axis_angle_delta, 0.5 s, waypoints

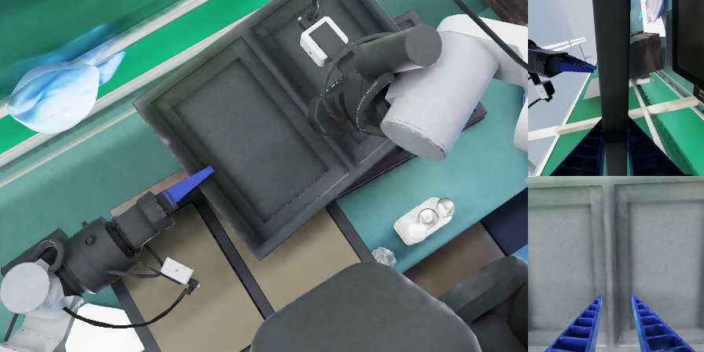R 361 -214 432, 49 8 -87, 14 -99 -1, 39. L 375 -22 374, 6 -100 -1, 22 3 -97, 24. Camera 146 22 1124, 23 -15 -96, -53 -85 0

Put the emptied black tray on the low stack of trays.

right position: 0.1 0.5 0.0; rotation: -0.34 -0.94 -0.09 0.5; gripper: 3.9
left position: 0.1 -0.7 0.2; rotation: -0.17 0.98 0.08 2.4; gripper: 0.6
